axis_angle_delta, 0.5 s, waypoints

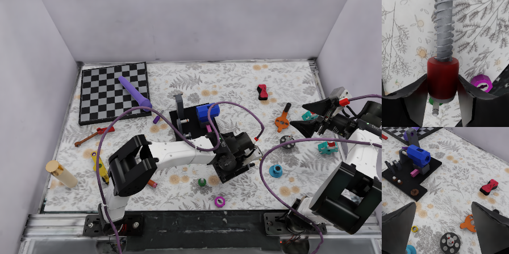R 301 -320 234, 63 77 -9, 77 -63 0, 79. L 167 -78 58, 13 -30 -94, -92 -40 0, 40. Camera -181 24 963, 51 2 -86, 0 -100 -2

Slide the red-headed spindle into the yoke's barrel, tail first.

right position: 0.0 0.0 0.0; rotation: 0.89 0.22 0.40 0.1; gripper: 8.0
left position: 0.4 -0.8 2.7; rotation: -0.93 -0.36 -0.02 3.5; gripper: 2.5
